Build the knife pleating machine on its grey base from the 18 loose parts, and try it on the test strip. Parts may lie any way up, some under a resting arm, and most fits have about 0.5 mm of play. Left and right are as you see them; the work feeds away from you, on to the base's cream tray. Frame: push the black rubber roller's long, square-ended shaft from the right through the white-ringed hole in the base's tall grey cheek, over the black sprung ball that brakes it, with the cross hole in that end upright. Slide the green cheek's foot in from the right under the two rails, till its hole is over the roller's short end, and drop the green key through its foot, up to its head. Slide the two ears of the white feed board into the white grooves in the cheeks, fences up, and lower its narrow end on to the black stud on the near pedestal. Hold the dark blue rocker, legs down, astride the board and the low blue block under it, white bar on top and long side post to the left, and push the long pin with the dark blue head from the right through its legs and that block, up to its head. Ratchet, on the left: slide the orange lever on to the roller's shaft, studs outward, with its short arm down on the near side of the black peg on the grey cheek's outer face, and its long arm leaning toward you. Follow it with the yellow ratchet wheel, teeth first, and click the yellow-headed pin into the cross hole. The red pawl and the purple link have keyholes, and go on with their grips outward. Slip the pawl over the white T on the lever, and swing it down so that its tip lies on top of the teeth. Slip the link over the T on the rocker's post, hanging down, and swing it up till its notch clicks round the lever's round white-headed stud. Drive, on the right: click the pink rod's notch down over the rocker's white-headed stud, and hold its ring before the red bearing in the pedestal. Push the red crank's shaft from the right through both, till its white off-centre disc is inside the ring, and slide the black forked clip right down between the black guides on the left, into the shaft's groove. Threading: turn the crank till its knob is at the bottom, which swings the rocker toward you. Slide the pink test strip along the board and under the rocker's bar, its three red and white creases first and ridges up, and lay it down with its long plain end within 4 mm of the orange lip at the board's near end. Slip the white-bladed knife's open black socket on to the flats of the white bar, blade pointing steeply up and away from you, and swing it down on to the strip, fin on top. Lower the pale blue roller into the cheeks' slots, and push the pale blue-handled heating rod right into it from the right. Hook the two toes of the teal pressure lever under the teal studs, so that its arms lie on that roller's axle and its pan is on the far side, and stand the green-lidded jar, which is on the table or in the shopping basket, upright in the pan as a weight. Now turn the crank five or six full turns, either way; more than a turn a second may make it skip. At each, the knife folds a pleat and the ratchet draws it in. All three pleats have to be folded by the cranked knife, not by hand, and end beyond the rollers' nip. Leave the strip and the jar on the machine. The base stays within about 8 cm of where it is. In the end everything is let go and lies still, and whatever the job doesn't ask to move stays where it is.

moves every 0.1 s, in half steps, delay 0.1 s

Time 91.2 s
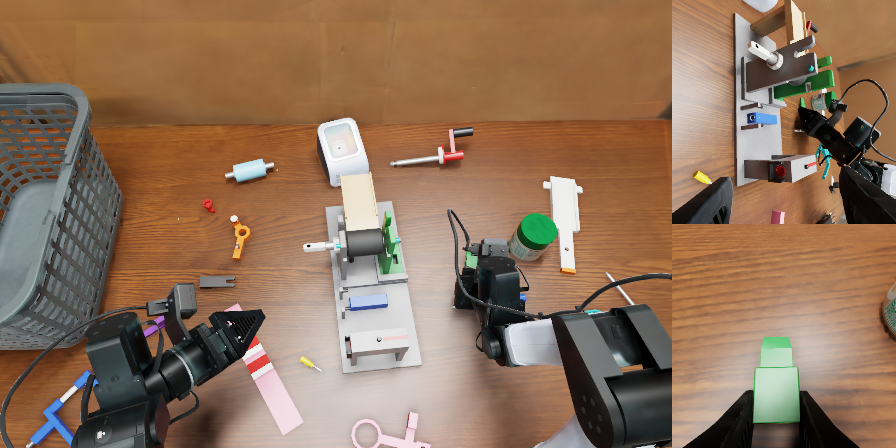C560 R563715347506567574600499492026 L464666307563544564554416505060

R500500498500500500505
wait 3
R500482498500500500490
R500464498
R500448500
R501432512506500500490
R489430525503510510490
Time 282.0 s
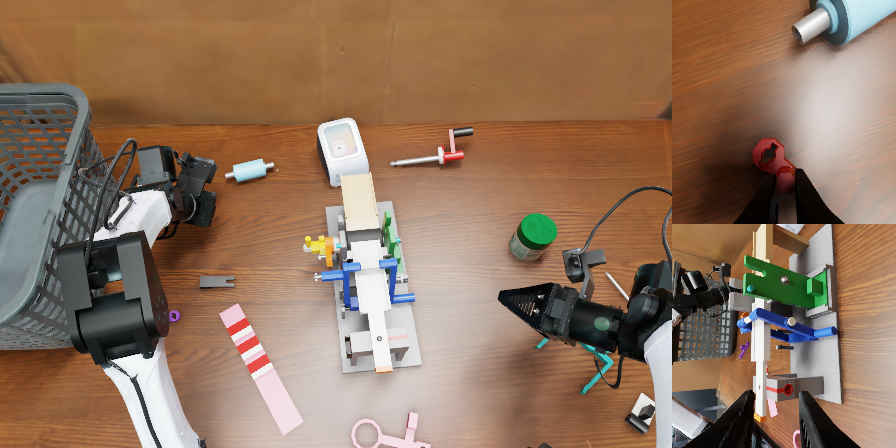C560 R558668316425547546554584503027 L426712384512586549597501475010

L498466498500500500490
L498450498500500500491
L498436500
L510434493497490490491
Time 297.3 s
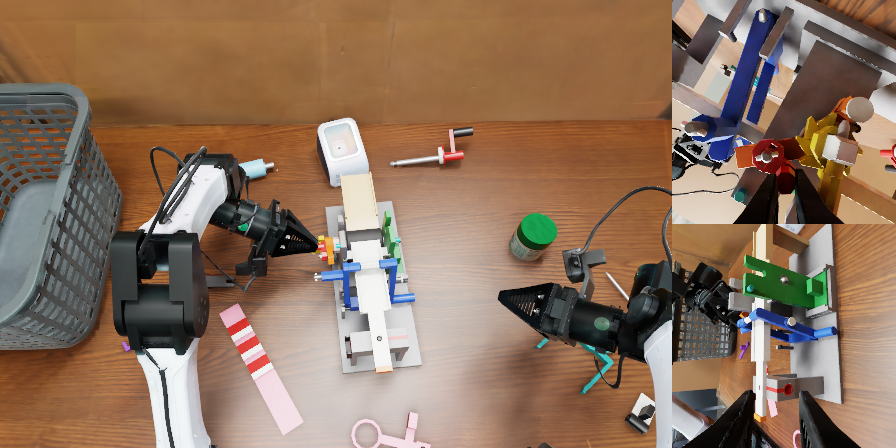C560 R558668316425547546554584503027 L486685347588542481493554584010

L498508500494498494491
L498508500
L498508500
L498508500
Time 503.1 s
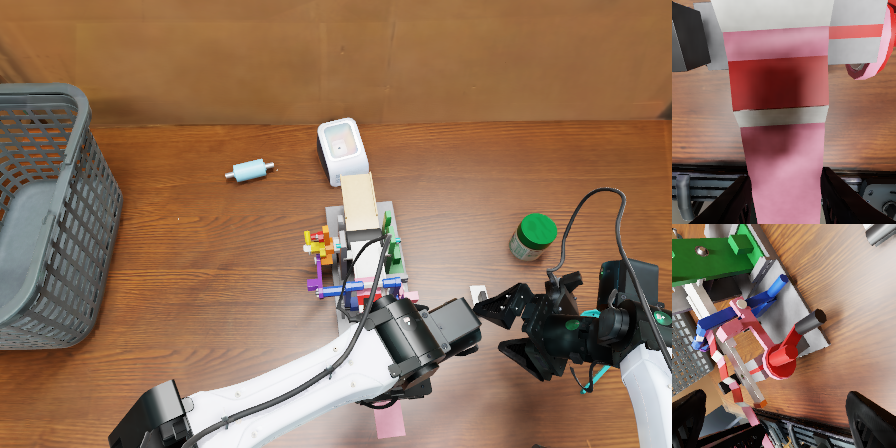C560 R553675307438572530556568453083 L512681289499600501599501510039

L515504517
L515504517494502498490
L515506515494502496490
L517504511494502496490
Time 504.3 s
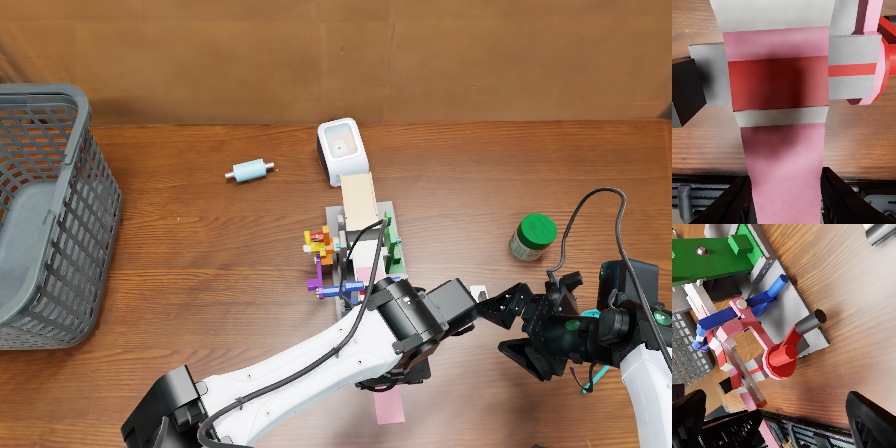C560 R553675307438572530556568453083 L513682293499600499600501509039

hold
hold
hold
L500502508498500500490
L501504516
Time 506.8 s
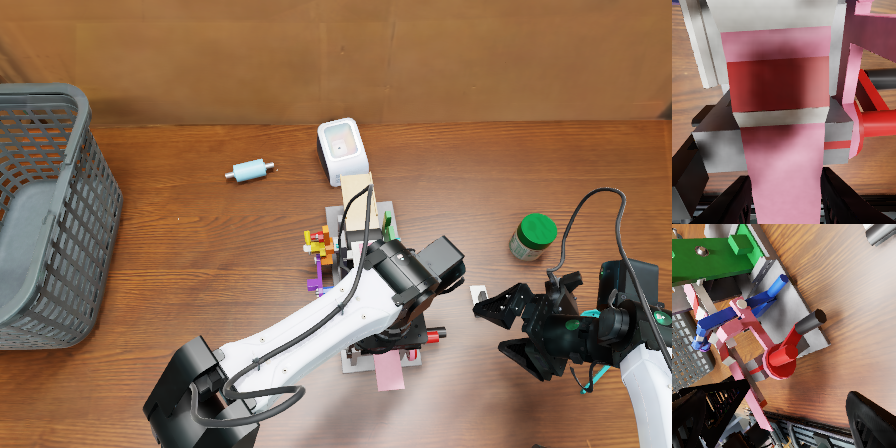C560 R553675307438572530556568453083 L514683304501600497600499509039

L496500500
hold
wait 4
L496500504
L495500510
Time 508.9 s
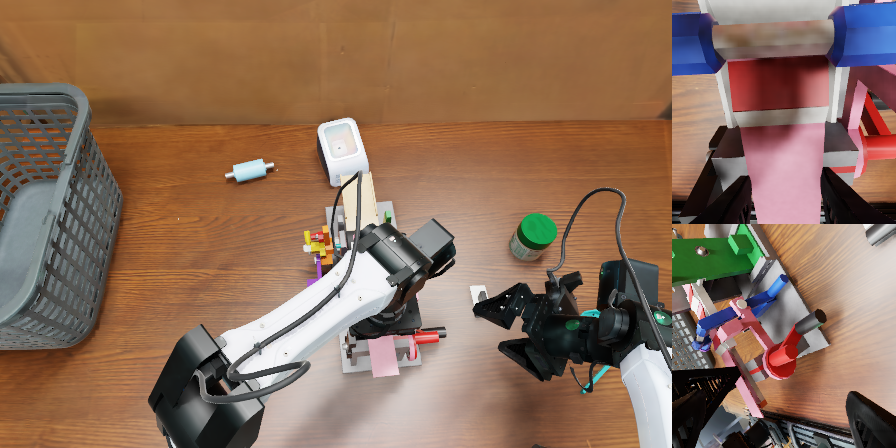C560 R553675307438572530556568453083 L512683310501600497600500510039

L501502510
L499502512
L499500510
L499500512
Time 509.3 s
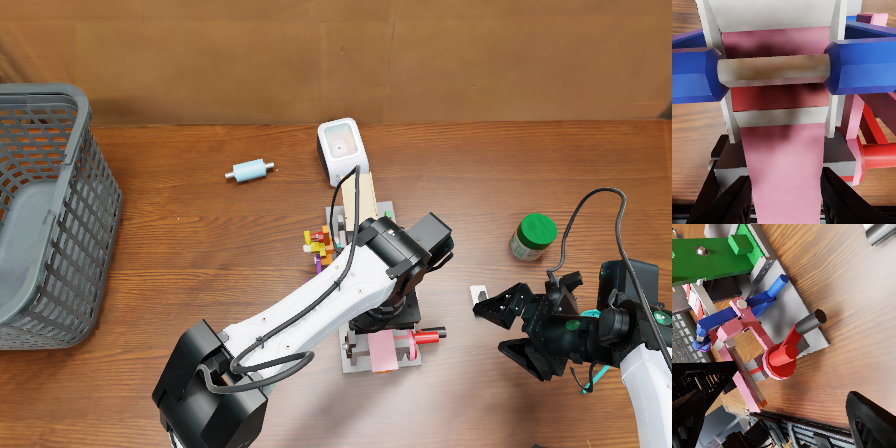C560 R553675307438572530556568453083 L512683312501600497600500510039

L499500514
L499500512
L498502506
hold
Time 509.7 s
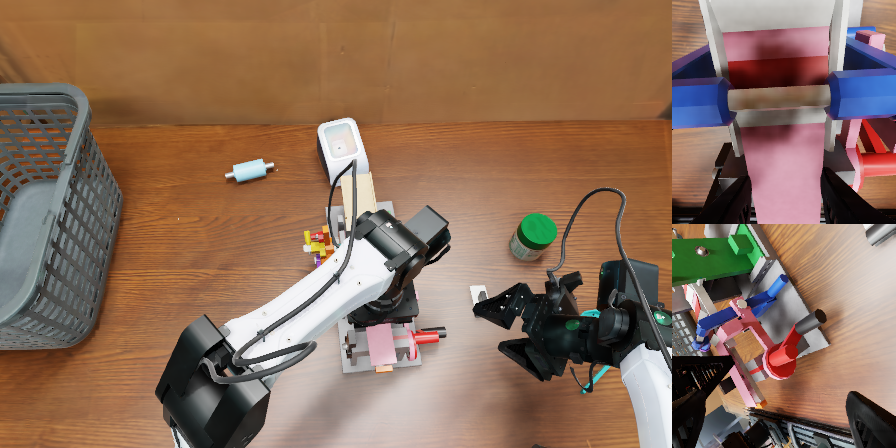C560 R553675307438572530556568453083 L511683314501600497600500510039

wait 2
L504504500502502500490
L506506498506502500490
L506510498506502502490
L502512494506500502490
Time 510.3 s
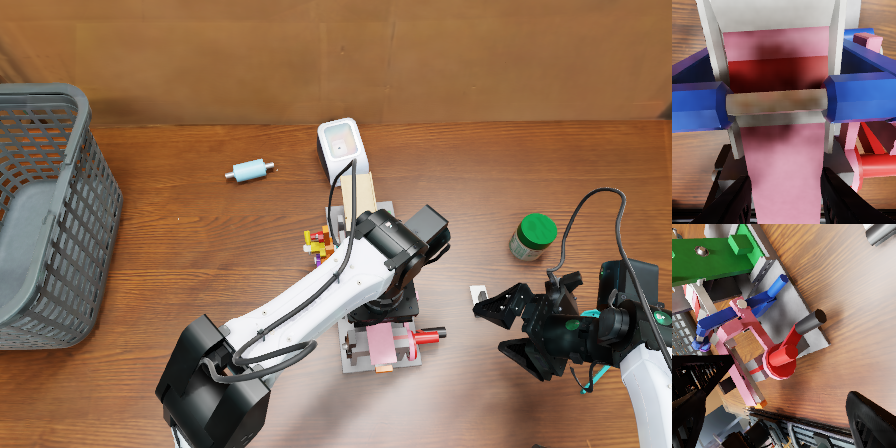C560 R553675307438572530556568453083 L512683314502600498600498509039

L496512492
L493510488
L493510488
L493510488
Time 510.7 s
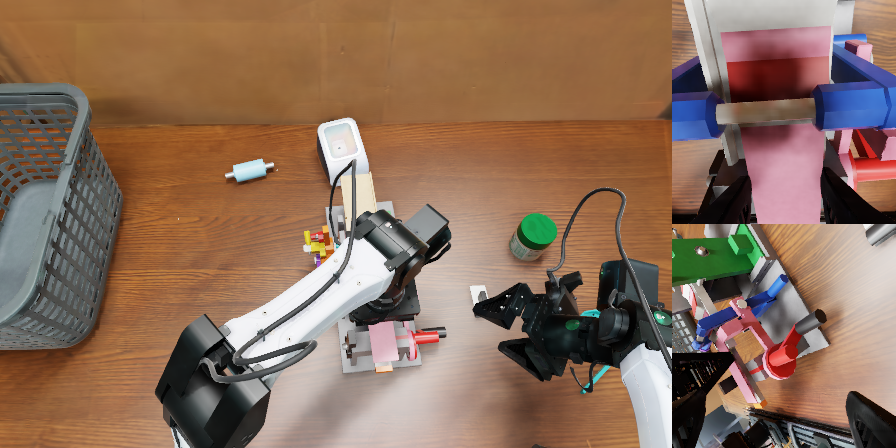C560 R553675307438572530556568453083 L512683315502600499600498509039

L493510488
L493510488
L493510488
L493508488
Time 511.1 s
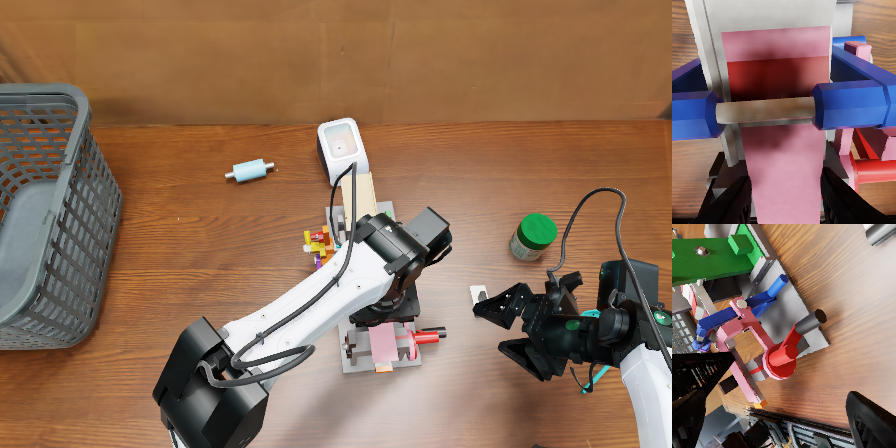C560 R553675307438572530556568453083 L512683315502600501600498509039

L493508490
L495508490
L496508492
L491506488
L489502487496500506490
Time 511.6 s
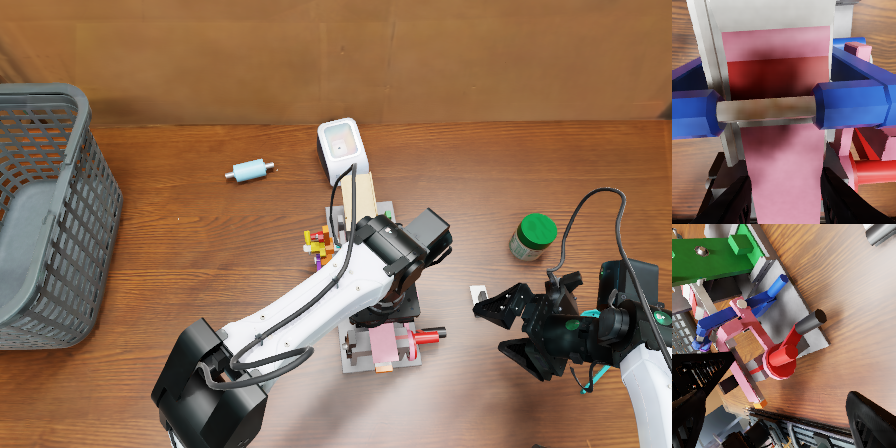C560 R553675307438572530556568453083 L512684315502600502600497509039

L489502487496500506490
L491502490
hold
hold
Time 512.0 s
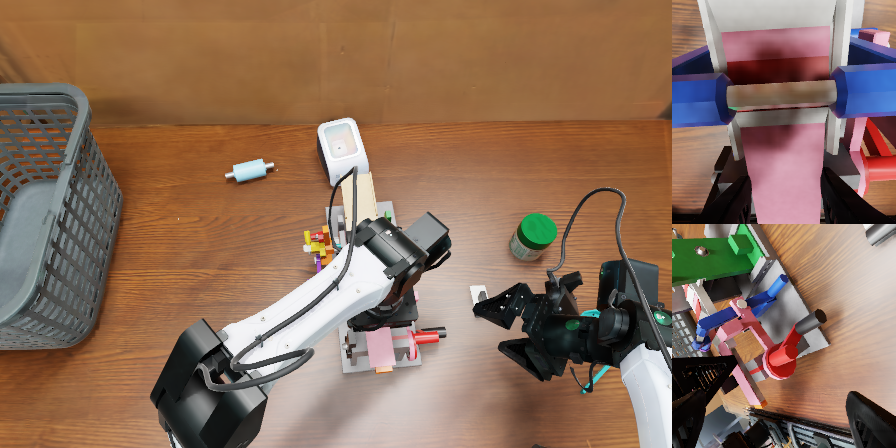C560 R553675307438572530556568453083 L511684313500600500600500509039

hold
L500500504
L501504510502500500490
L500504508
L500504508
L498504506
L498504506
L498504506
L498504506
L498504506
L498504504
L498504504
L500502504
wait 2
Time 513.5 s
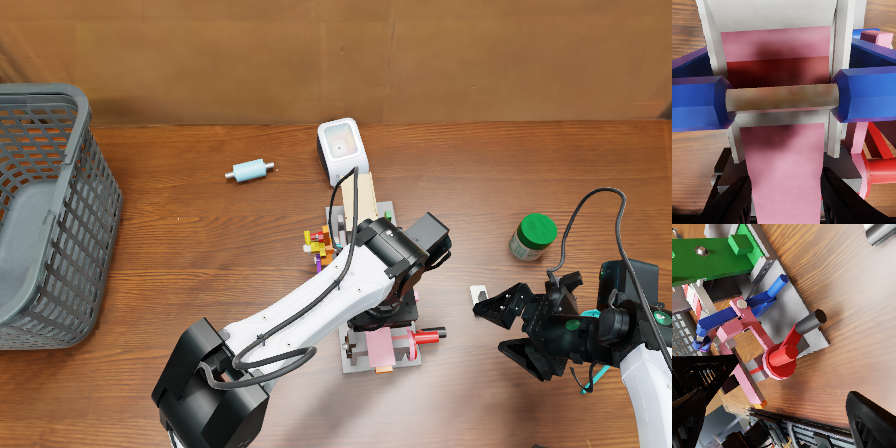C560 R553675307438572530556568453083 L511685313500600500600500509039

L500500502500500500514
L500500502500500500514
L500500502500500500512
L502496500
L502494500
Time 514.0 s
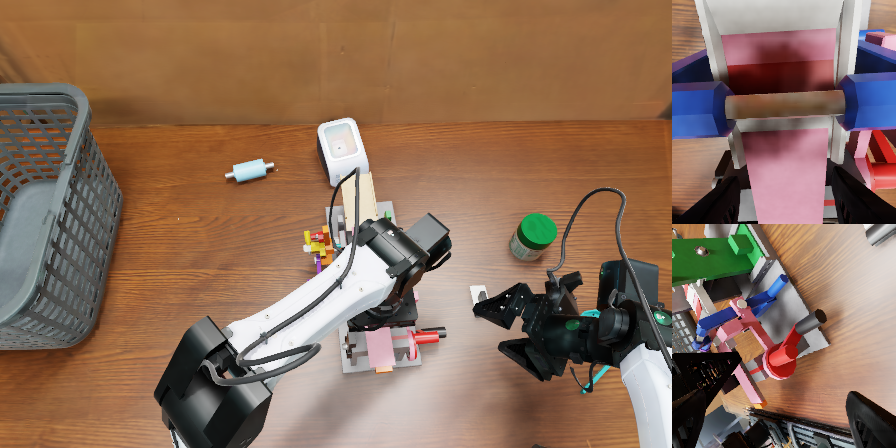C560 R553675307438572530556568453083 L511685313499600500600501509051

L502494500
L502494500
L504494500
L504494500
L502494500
L504494500
L504494500
L504494500
L504494500
L502494500
L502496502
L502496502
L502496502
L500496500
L500496500
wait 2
L502472496
L501446490498502500500
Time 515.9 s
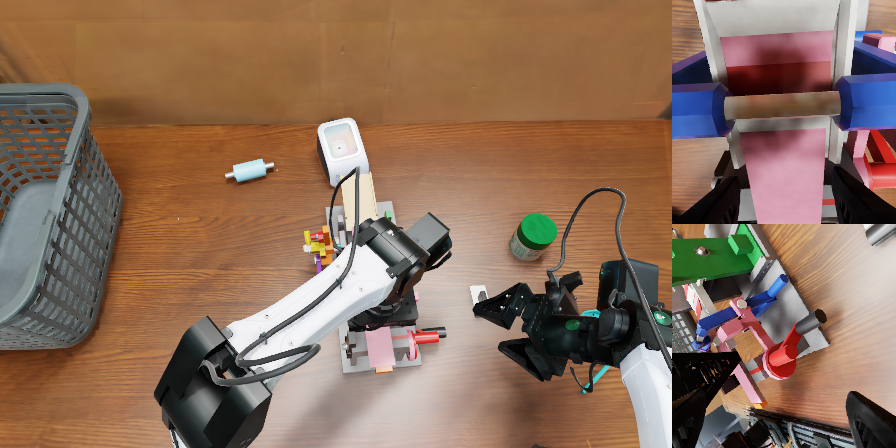C560 R553675307438572530556568453084 L511684314499600500600501509051

L504428492
L506426496
L506454498
L506482498
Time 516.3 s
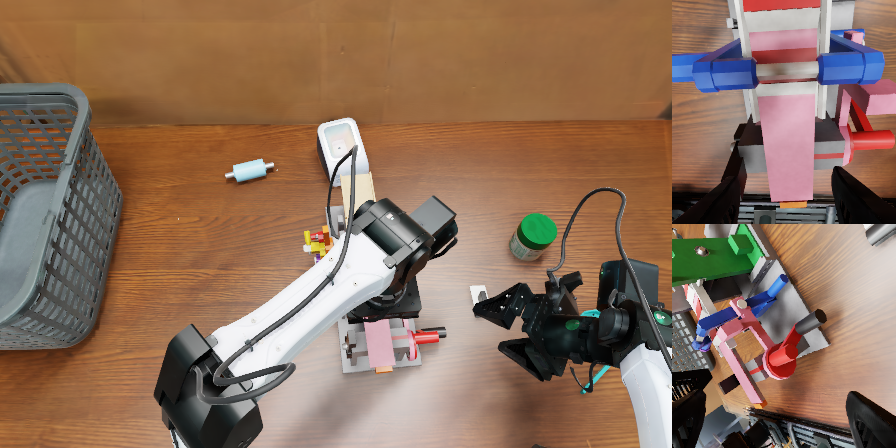C560 R553675307438572530556568453084 L511672314500600501600500509051

L504502494
L502504494
L502504494
L502504494
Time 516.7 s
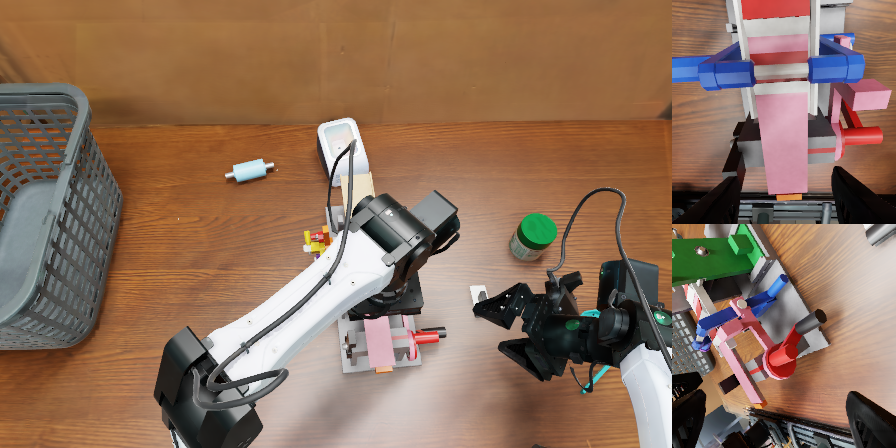C560 R553675307438572530556568453084 L511672314500600501600500509051

L502504494
L502504496
L502504496
L500504498
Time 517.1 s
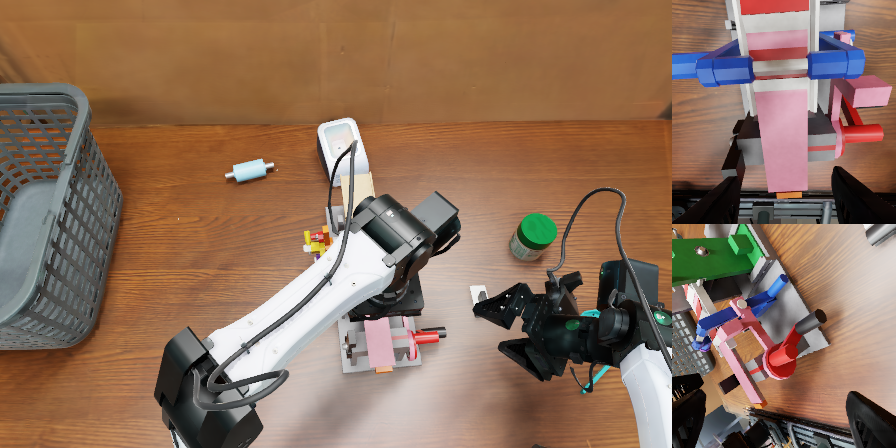C560 R553675307438572530556568453084 L511672313500600500600500509051

L500504500
L500504500
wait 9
L498496528504510498500
L495486558508520494500
L496482570512526491500
L484478583514530491500
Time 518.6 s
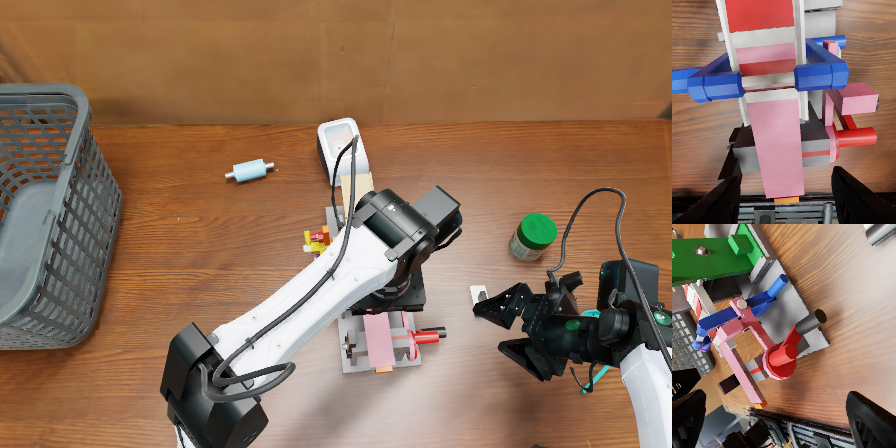C560 R553675307438572530556568453084 L512671318502600502600498503051

L483476587516536491500
L482478579514536493500
L478480579516538495500
L476478581518540497500
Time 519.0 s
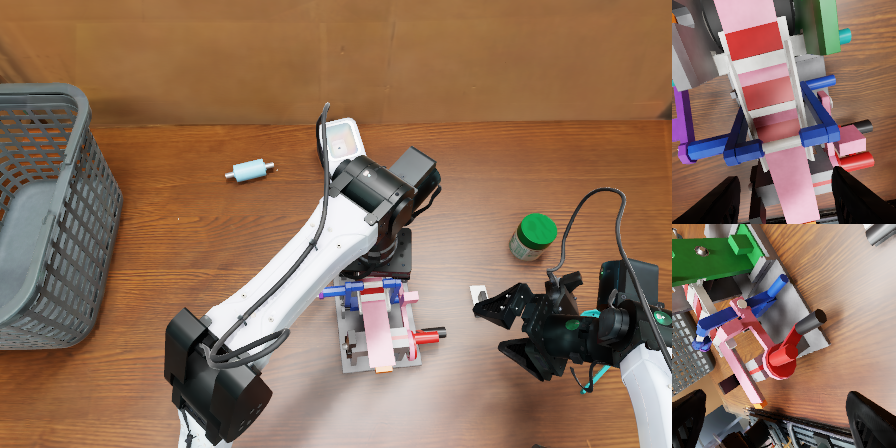C560 R553675307438572530556568453084 L510668331507599508599494488051

L476480575516536497500
L470482580518538497500
L466484582520538499500
L468486580520536499500
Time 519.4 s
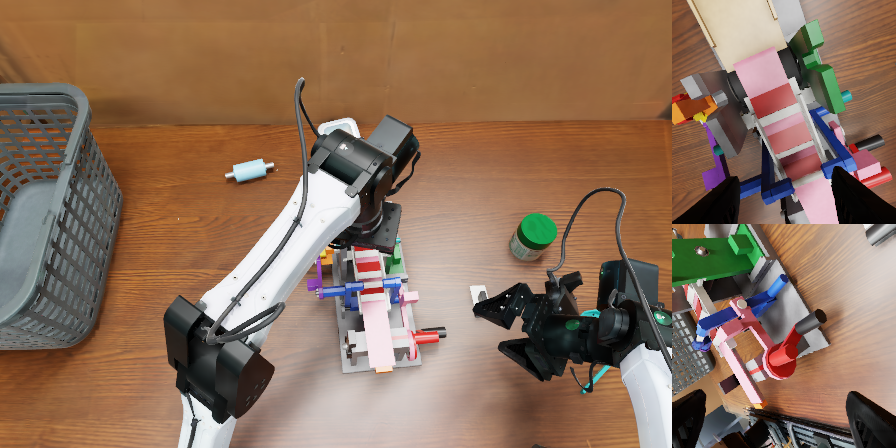C560 R553675307438572530556568453084 L506665343510598514596494472051

L464490582520538501500
L460494582520538503500
L460496578520536505500
L454502577520536507500
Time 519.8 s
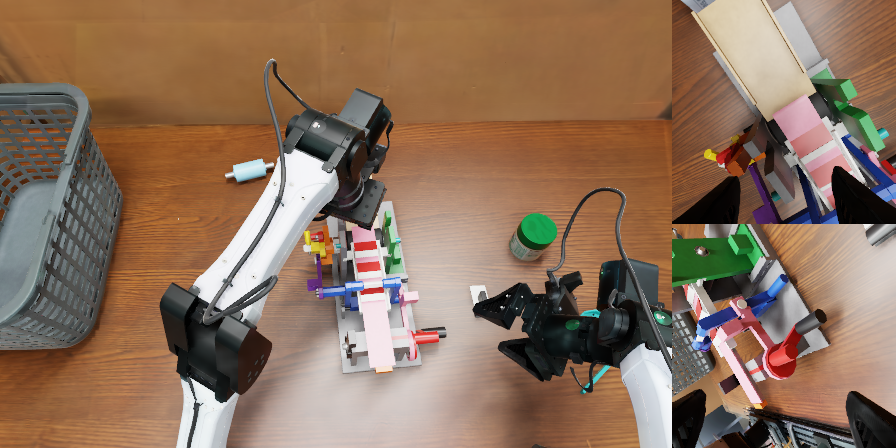C560 R553675307438572530556568453084 L500665355513597521590498457051

L452506577520538507500
L448508575521536509500
L444514575519536509500
L444516573519536511500
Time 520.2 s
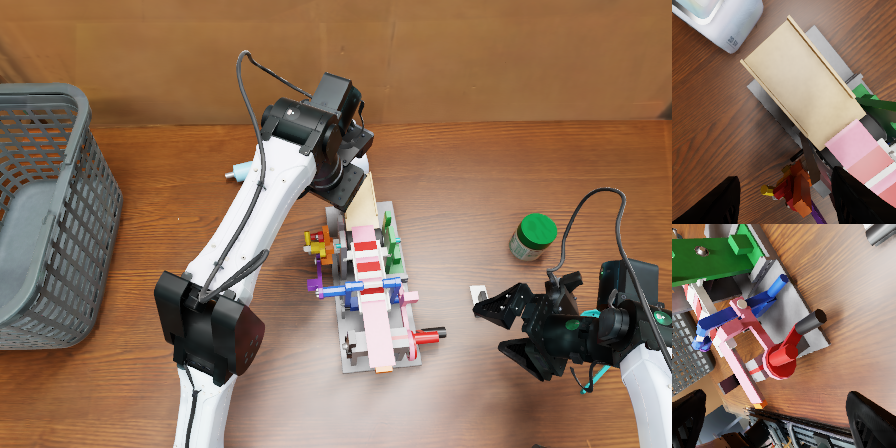C560 R553675307438572530556568453084 L493667366513595528582505444051

L444518571519536511500
L440524567517534513500
L437528565515534513500
L437534561515532515500
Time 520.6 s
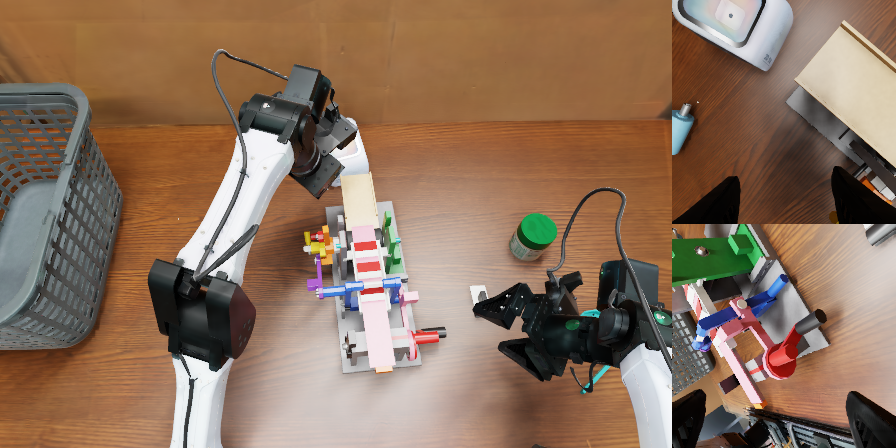C560 R553675307438572530556568453084 L484672377513594533573514433051

L437538559515532515500
L435542552513532515500
L432554544507530518500
L428566540503530518500
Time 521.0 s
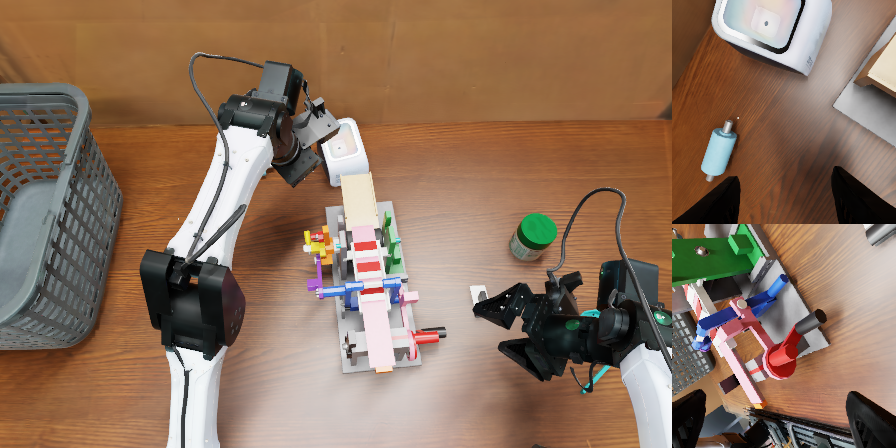C560 R553675307438572530556568453084 L475676387512591541562525426051

L428568538503528518500
L428564534505528518500
L427562530505528520500
L425562526505528520500
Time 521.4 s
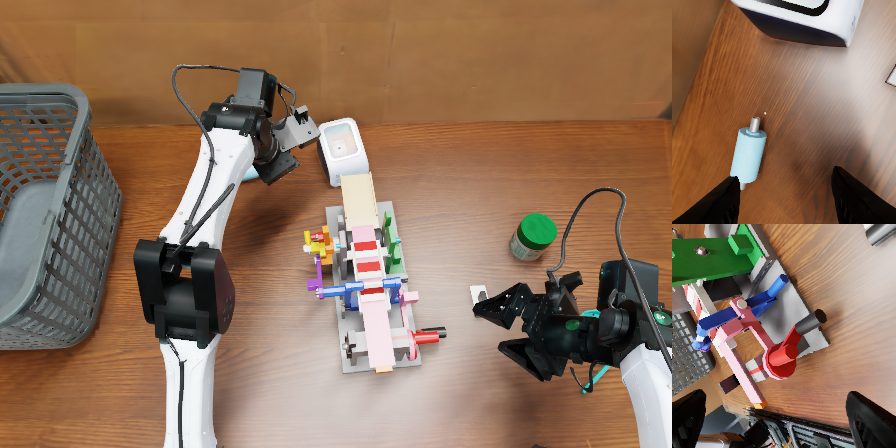C560 R553675307438572530556568453084 L464684394509589544551534421051

L429562524503528518500
L445552513499522514500
L452546509499520512500
L458538508501516510500
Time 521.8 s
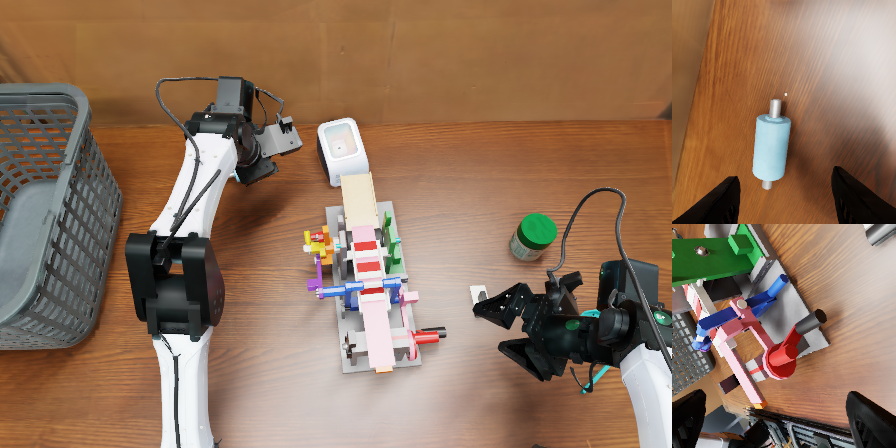C560 R553675307438572530556568453084 L456691398506589545539539417051

L460536508501514510500
L460538504500512508500
L464538502498510506500
L468534500496510506500
